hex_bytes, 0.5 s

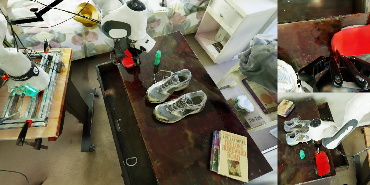R -20 678 532, -2 100 1, -22 -1 98, 9. Camera 731, -1 89 46, 100 1 0

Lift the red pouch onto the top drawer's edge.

7C4615898800800800FFF
